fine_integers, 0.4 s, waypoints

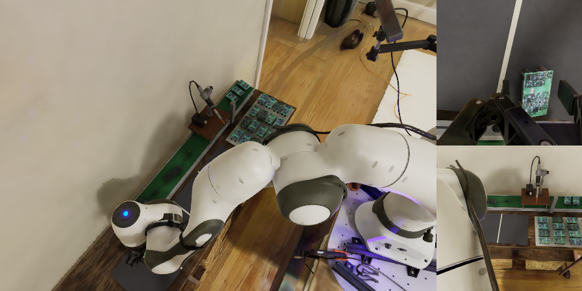R 600 447 31, 2 14 -99, -13 98 13, 59. Camera 311 430 993, 27 -43 -86, -85 -53 0
59966,44727,3133,-1950,31042,2120,5874

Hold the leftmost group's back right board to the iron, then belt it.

60557,45176,2528,-2030,30890,2265,5867
